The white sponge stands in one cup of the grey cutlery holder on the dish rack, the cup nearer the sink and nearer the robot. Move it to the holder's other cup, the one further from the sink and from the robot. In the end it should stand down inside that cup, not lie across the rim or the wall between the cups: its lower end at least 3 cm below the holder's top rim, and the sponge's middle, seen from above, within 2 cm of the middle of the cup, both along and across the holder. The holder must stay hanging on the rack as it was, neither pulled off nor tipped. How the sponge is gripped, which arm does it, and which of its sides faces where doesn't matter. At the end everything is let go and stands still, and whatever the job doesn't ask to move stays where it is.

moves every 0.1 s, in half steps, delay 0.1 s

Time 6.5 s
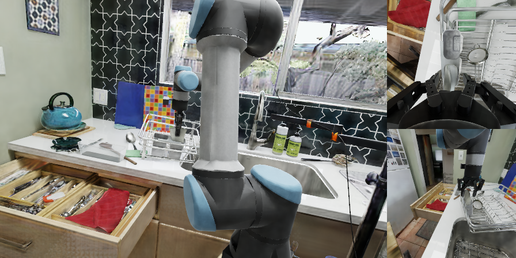C516 R489576502500600500492500600058

R501508498
R501508498
R501506498
R500506500
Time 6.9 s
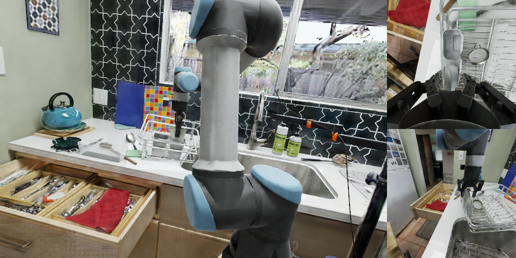C516 R489577501500600500492500600058

R500504500500500500460
R500504500500500500460
R500502500500500500460
R500502500500500500460
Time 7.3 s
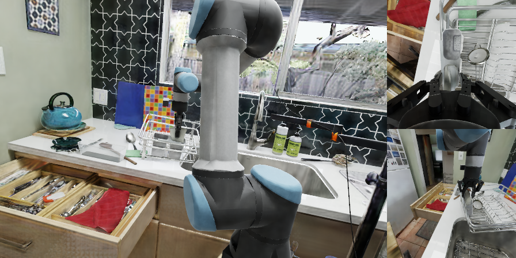C516 R489577501500600500492500600027

R500500500500500500474
R500500500500500500481
R500500500500500500481
R500500500500500500481
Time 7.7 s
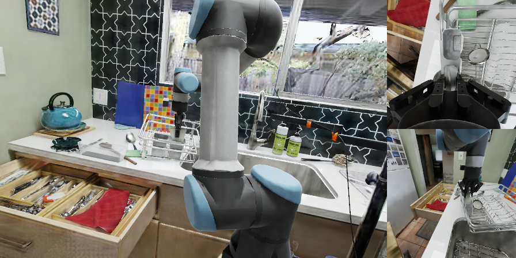C516 R489577501500600499492501600020

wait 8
R500488500
R500476500
R500466500
R500470500
R499466502
R499464502
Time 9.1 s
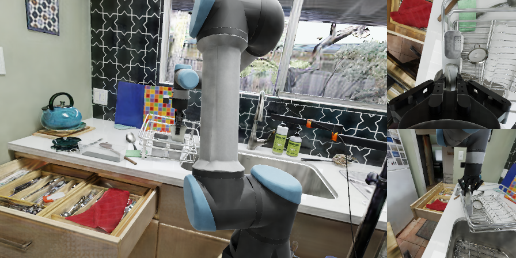C516 R489573501500600499492501600020

R499456502
R499456502
R499454502
R499464502
